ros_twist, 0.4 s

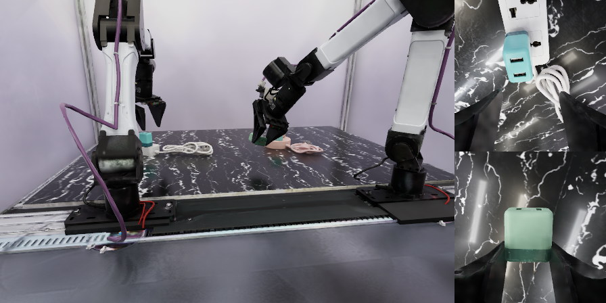R 277 -39 79, 55 39 -74, 27 -92 -28, 41. L 415 310 108, 17 14 -98, 73 -68 3, 59. Camera -484 163 282, 95 -12 -30, -13 -99 0

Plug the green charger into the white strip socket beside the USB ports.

right_twist: {linear: {x: -0.023, y: 0.076, z: 0.042}, angular: {x: 0.32, y: -0.16, z: 0.58}}
right_gripper: {position: 0.000}
left_twist: {linear: {x: -0.074, y: -0.098, z: 0.052}, angular: {x: -0.50, y: 0.10, z: -0.44}}
left_gripper: {position: 0.059}
